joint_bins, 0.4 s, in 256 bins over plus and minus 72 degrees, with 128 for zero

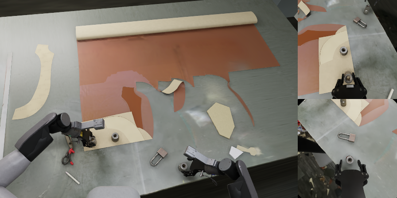R joints 109 118 -109 -125 29 37 68, 275 -333 70, 29 42 -86, 83 -55 1, 65. L joints -76 54 81 -97 -28 38 -66, 431 130 42, 2 -44 -90, -100 -4 0, 35. Camera -4 -6 1191, 51 -13 -85, -7 -99 10

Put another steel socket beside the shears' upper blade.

128 128 128 128 128 128 128 238 129 127 128 129 128 127 130 79
